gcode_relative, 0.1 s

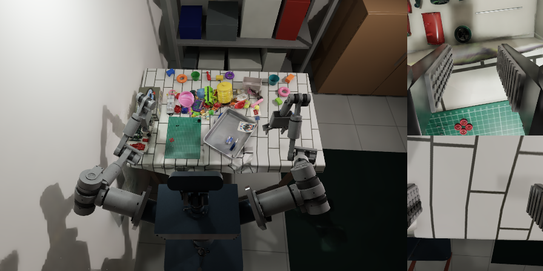R 450 -417 127, -1 0 -100, 2 -100 0, 81. L 520 326 85, 4 10 -99, 98 -21 2, 37. Camera -200 -37 1321, 47 2 -88, 0 -100 -2

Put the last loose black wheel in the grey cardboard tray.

T2 G91 G1 X7.7 Y-21.1 Z-2.8 A-0.3 B-0.4 C-5.8 S38.9
